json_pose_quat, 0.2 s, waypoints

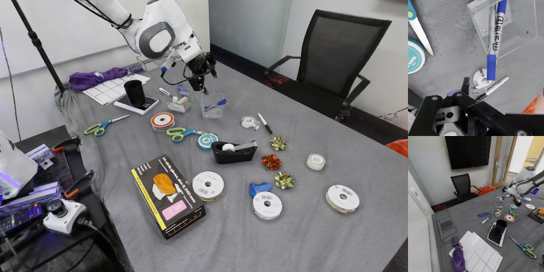R 713 -99 176, 41 -16 -90, 85 43 31, 87. Camera 263 -722 612, 40 62 -67, 82 -58 -5
{"arm": {"position": [0.713, -0.099, 0.176], "rotation": [0.223, 0.531, 0.816, 0.048], "gripper": 0.087}}

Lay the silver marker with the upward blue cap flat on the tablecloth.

{"arm": {"position": [0.719, -0.111, 0.162], "rotation": [0.222, 0.531, 0.817, 0.049], "gripper": 0.060}}
